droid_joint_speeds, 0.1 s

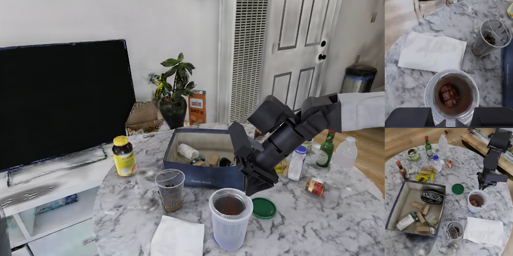R joints 23 124 110 -41 -9 -24, 483 216 188, 47 37 -80, 74 -67 12, 14. Camera 254 615 588, 66 -60 -45, -68 -73 -3

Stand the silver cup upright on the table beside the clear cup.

[0.04, 0.31, 0.43, -0.19, -0.09, -0.15, 0.81]
